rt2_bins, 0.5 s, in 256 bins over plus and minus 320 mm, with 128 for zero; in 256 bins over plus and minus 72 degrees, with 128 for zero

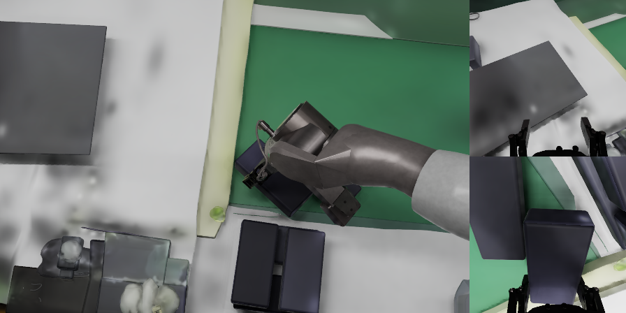R 457 6 58, 15 20 -97, -80 60 0, 60. L 363 439 269, 74 -32 -59, -39 -92 2, 70. Camera 166 25 995, 31 3 -95, 11 -99 0

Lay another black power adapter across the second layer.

0 128 128 129 128 128 128 182 128 128 128 128 128 128 0
